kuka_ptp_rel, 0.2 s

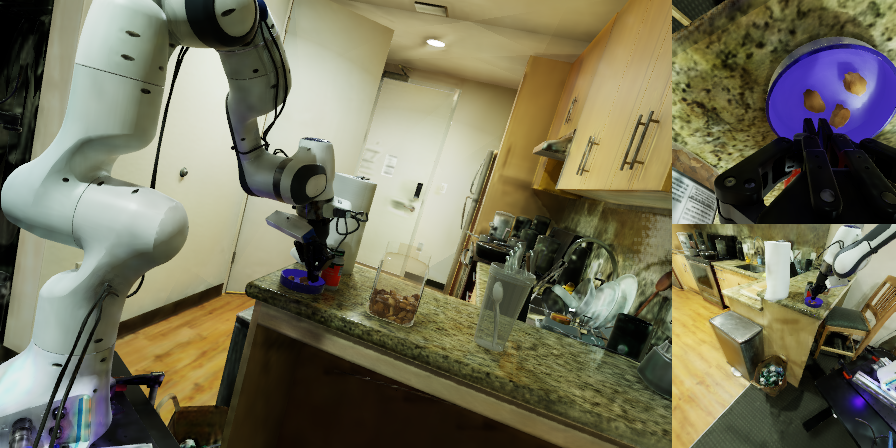R joints 43 -2 -32 -139 -8 156 15, 548 104 30, 32 2 -95, -2 100 1, 9. Camera -205 -668 351, 70 69 -16, 71 -66 26

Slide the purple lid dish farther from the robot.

PTP_REL {A1 0.00, A2 0.33, A3 0.05, A4 -0.14, A5 -0.11, A6 0.46, A7 0.04}
GRIP(8.8)
